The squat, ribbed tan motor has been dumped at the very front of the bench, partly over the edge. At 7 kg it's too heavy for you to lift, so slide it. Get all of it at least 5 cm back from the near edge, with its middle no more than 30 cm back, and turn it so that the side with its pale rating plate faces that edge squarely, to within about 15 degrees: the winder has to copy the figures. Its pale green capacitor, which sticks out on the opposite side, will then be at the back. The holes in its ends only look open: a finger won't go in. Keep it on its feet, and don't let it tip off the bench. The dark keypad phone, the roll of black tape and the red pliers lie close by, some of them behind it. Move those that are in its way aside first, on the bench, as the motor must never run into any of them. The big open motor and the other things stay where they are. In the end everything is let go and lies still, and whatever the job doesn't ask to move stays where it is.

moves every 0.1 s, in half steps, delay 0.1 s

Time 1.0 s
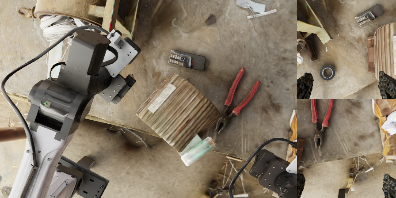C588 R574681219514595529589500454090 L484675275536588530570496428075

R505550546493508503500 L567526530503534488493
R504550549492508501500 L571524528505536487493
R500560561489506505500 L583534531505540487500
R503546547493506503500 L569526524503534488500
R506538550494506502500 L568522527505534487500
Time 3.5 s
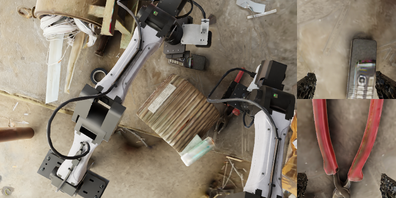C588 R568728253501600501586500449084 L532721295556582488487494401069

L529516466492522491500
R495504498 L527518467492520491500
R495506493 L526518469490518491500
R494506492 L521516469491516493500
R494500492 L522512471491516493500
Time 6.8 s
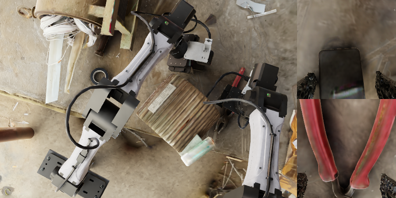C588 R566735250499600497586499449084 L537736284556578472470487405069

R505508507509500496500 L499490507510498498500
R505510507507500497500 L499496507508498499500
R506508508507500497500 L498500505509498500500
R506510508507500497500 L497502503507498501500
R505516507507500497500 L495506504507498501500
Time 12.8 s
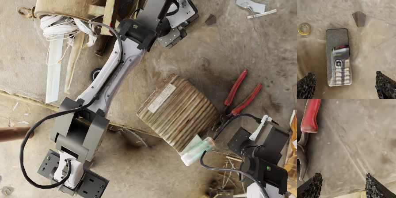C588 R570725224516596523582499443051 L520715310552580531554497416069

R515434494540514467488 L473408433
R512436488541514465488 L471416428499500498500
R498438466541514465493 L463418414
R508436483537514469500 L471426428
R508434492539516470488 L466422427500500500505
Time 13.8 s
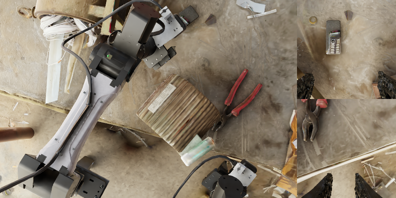C588 R557716207539579548579498439025 L509690294550579536558500419074

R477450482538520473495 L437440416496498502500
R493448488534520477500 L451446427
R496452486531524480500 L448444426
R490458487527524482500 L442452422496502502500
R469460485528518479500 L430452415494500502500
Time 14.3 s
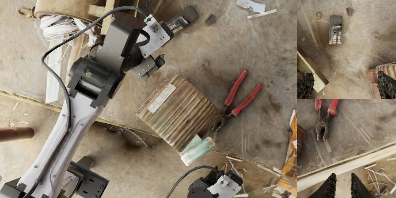C588 R548714205544569557580499440020 L501682287548579538561500421074

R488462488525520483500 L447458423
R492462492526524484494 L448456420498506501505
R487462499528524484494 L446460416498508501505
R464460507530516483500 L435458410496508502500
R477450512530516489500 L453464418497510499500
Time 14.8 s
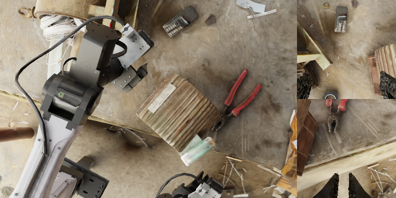C588 R537715202548563561580496441014 L489675280545580540566501425078

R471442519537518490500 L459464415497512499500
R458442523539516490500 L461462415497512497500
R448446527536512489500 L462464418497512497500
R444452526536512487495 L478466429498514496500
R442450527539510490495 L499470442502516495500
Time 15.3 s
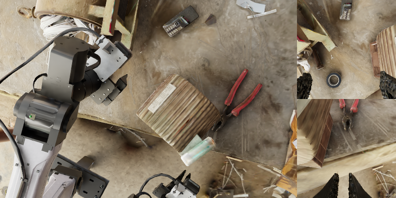C588 R526715203554556563579493439013 L478670273541582540569501428078

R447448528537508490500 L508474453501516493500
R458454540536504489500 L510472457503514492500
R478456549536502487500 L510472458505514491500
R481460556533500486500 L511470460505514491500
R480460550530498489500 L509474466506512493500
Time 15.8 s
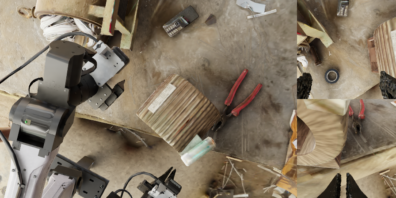C588 R516715207558545568577494437009 L478669270543581539567500425078

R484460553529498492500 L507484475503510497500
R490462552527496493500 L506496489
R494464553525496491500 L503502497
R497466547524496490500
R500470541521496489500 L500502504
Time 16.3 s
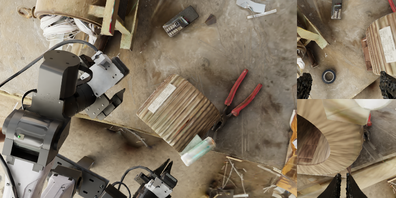C588 R514714212558540571578499437009 L478666266547580538563500423078

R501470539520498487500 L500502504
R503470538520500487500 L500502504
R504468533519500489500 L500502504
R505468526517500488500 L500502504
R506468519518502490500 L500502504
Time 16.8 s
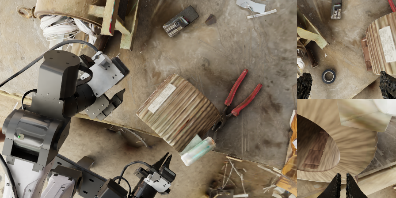C588 R514715216557537574580499439009 L478666266547580538563500423078

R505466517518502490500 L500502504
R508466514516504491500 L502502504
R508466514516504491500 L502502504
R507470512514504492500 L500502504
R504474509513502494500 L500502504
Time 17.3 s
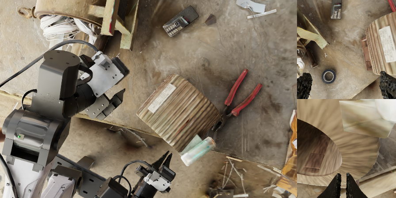C588 R514714217557534575580499439009 L478666266547580538563500423078

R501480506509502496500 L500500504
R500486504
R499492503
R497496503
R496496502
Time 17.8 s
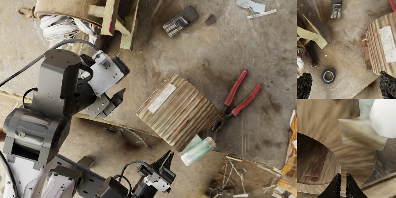C588 R515711218559528576579499439009 L478667266547580537563499423078

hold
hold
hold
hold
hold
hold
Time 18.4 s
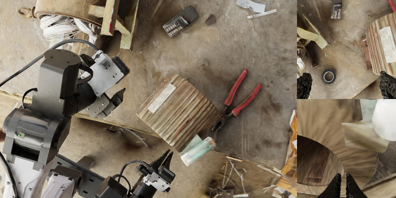C588 R515710219559528576579500439009 L478667267547580538563500423078

R501498471492502506500
R500492445485502511500
R526490430479504516507
R554492422471506519507
R560498437474508516505
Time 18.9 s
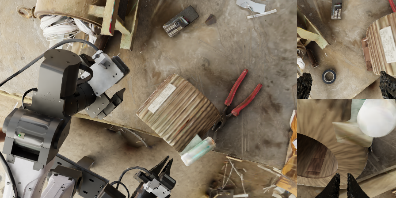C588 R515708213558534574579502438013 L478667267546580538563500423078

R576514450470506511505
R587528460466504508505
R586528467468500507500
R575522476470494511505
R565524485471490513505
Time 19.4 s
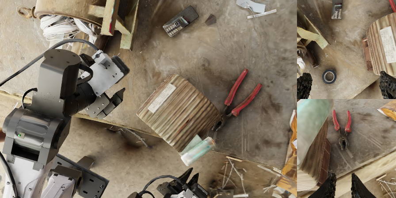C588 R532705205559548565572504431021 L478667267546580538563500423078

R559526490472488512500
R554526498471484515506
R552526508472482516505
R545526513475480517500
R540528531475476522507
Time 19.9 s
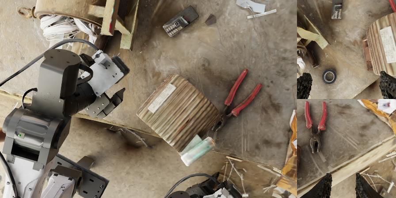C588 R551706201560561552566499425030 L478667267546580538563500423078

R536528548476472526507
R526522556483472525500
R520512581485468531511
R517506599485466535511
R509496590495470528506
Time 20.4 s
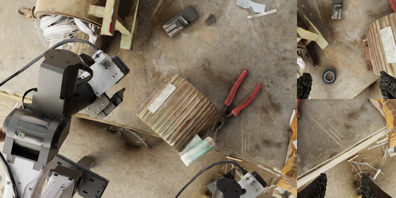C588 R564712203547582533567491426047 L478667267546580538563500423078

R506500595497472528511
R503508597493472529511
R505510592492476527506
R505518587486480528511
R498522581483482531510
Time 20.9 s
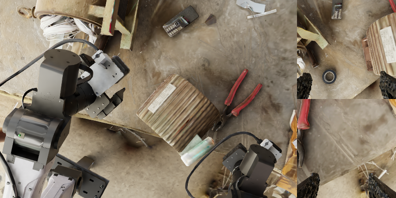C588 R569713217534590528572494431060 L478667267546580538563500423078

R498524581482482529506
R497530580481484532511
R493534575478484534511
R493532569478486534506
R480544565479488533505
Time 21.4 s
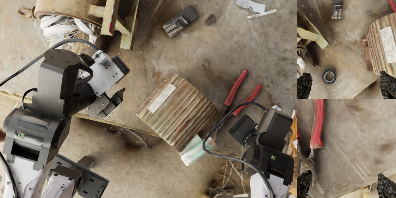C588 R574717236520597515576495435078 L478667267546580538563500423078

R467550554480490530505
R461552552483490527500
R463544540486492523500
R457540532492492521500
R453536527495494518500
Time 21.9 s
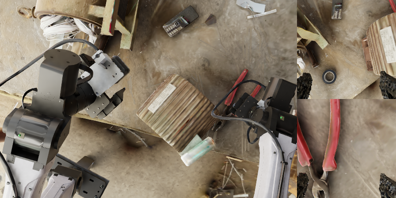C588 R574723244512599505577494437082 L478667267546580538563500423078

R455536526496496517500
R457536525498496516500
R462534523500498515500
R463530520500498515500
R465528524502498514500
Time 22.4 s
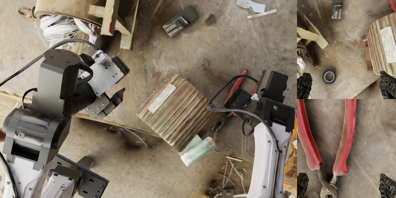C588 R571727247509600502578494438082 L478667267546580538563500423078

R465530526499498513500
R464532522499498513500
R467528519499498513500
R470524511499496513500
R474520509501498513500
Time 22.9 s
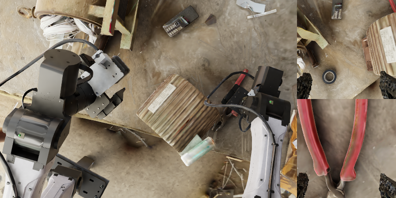C588 R570729249508600502578494438082 L478667267546580538563500423078

R474520509501498513500
R474520509501496513500
R474520509501496513500
R477518508500496511500
R482514508501498508500
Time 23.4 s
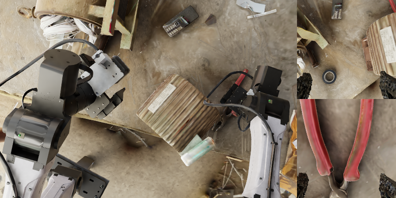C588 R568730250506600502578497438082 L478667267546580538563500423078

R490506507
R498500505
R502500504
R504500505
R504500505
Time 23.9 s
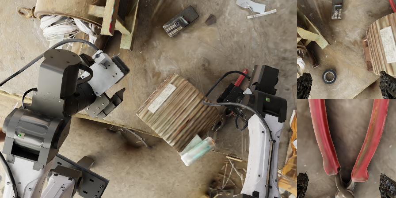C588 R566731250502600502579499439082 L478667267546580538563500423078

R504500505
R504500505
R503500503
R503500503
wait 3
R504506498
R506512498
R505514496501500497500
R503520492
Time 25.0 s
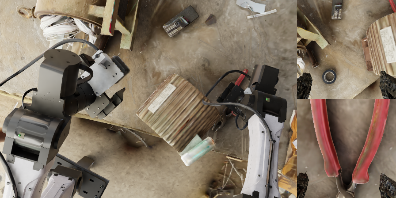C588 R566731251503600503579500439082 L478667267546580538563500423078

R500526489
R500522489
R500522491
R500526491
R500528489
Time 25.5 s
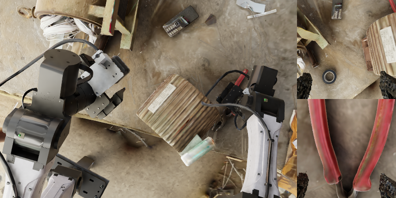C588 R566734252503600505579500439082 L478667267546580538563500423078

R498530486
R500530485
R501524487
R499524487
R499524487
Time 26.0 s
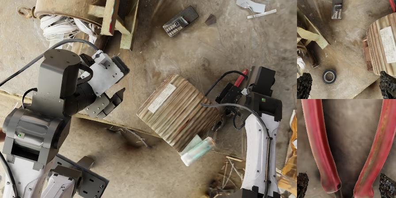C588 R566737252503600505579500439082 L478667267546580538563500423078

R498528486
R498530486
R498530486
R500500500500500500500
hold
R500498500
hold
R500500500500500500460
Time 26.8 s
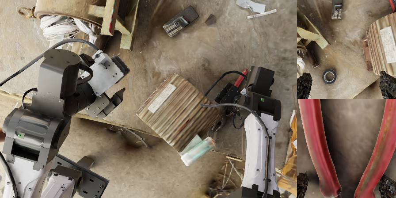C588 R566738252503600505579500439082 L478667267546580538563500423078

R502500499500500500460
R500500500500500500465
R500500500500500500469
R500498500500500500469
R500498500500500500469
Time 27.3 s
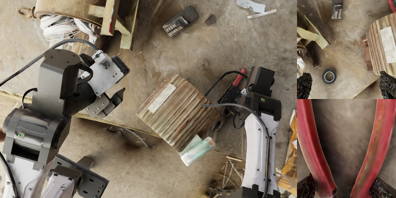C588 R567738252504600505579500439062 L478667267546580538563500423078

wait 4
R506478499
R513456501
R529442503
R545434498500496500490
R565450489498492501490
R576472480494490502490
R577492476493486503490
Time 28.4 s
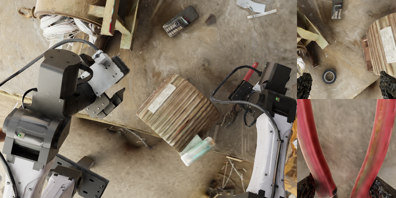C588 R575730255505599509579501438062 L478667267546580538563500423078

R565498478491484504490
R543494484493484503490
R526498489497486503490
R513502490497488503490
R509508492499490503490
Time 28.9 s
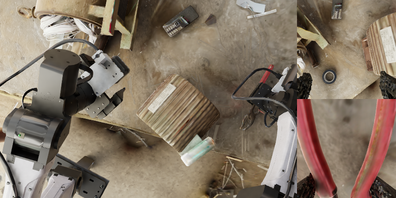C588 R587732253505600506581500442062 L478667267546580538563500423078

R508506492499494503490
R507504495
R506504498
R504510498
R501514497
